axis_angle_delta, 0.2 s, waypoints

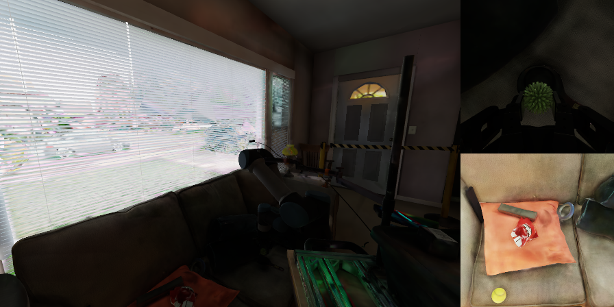R 274 56 117, 1 0 -100, -82 -57 -1, 33. Camera -258 950 905, 65 -74 -17, -75 -66 -1

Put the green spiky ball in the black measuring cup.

position: -0.3 0.1 -0.1; rotation: 0.37 0.89 -0.27 0.3; gripper: 0.0
